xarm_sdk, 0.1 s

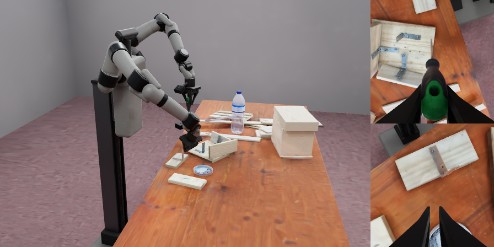R 352 -96 105, -41 28 -87, 47 88 6, 10. L 294 117 283, 0 0 -100, -95 30 0, 24. Camera 923 -1647 847, -33 88 -34, 94 35 0
right.set_servo_cartesian([351.7, -96.3, 104.6, 175.8, -29.4, 153.9])
right.set_gripper_position(95)
left.set_servo_cartesian([293.7, 117.5, 282.9, 179.8, -0.1, -107.7])
left.set_gripper_position(230)

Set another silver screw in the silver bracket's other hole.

right.set_servo_cartesian([366.4, -99.6, 104.2, 176.6, -24.3, 161.5])
right.set_gripper_position(107)
left.set_servo_cartesian([293.8, 117.4, 283.0, 179.9, -0.1, -107.6])
left.set_gripper_position(125)
